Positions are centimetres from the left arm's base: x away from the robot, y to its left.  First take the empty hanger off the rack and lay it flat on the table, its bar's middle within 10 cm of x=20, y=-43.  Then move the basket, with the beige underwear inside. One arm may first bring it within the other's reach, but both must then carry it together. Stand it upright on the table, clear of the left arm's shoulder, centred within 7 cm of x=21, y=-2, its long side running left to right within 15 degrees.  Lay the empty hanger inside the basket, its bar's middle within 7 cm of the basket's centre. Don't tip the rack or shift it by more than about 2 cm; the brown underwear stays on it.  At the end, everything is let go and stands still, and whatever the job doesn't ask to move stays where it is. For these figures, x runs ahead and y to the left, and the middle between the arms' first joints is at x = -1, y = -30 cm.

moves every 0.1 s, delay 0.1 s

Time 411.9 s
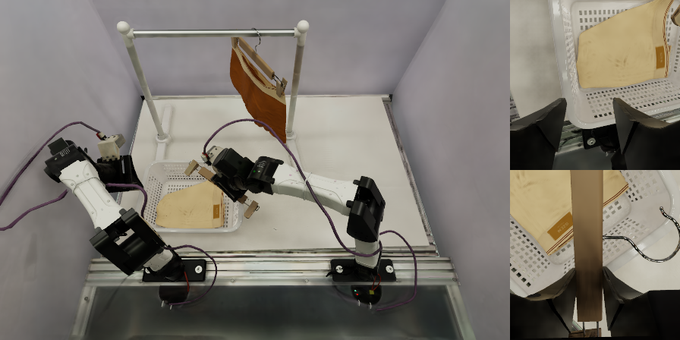C560 R464703352450580533554500584028 L400692348525585546596473497050

R431505496499474498490
R449516491498478497490
R478533486498484496490
R492540485498488497490
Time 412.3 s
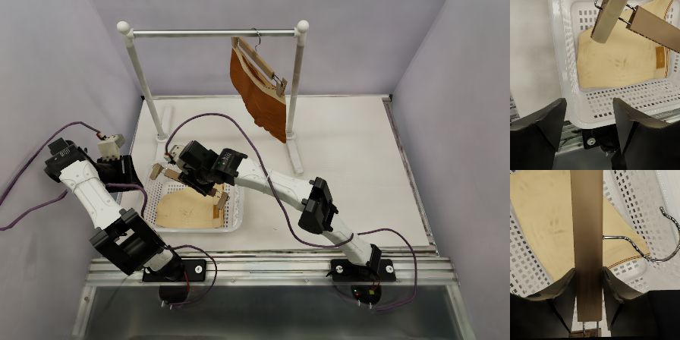C560 R443709355445580523538499593028 L400692348525585546596473497050

R500544486499492499490
R493532490501494505490
R483513496504495512490
R478502498505496515490
